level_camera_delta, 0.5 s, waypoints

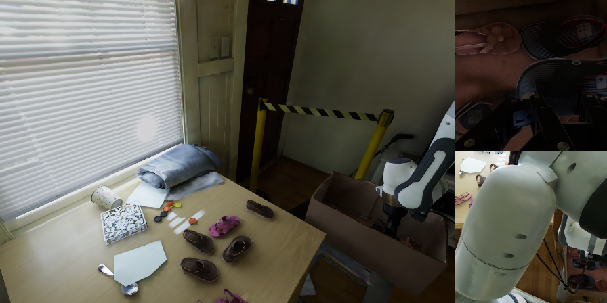R 710 758 605, 20 96 -21, -75 1 -67, 31. Camera 754, 2 52 85, 100 -3 0

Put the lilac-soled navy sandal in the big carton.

R497524504502506500469
